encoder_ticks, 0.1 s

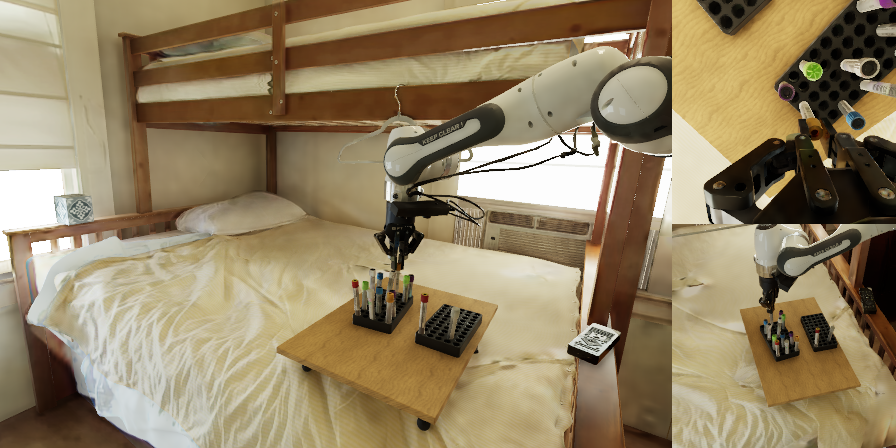R joints -20 39 12 -75 -8 114 21, 716 -149 313, -2 1 -100, 47 88 0, 16. Camera 194 599 617, 69 -69 -22, -70 -71 3
1820,2496,2179,1192,1952,3345,2284,16

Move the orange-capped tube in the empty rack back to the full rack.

1821,2498,2178,1172,1950,3372,2288,0
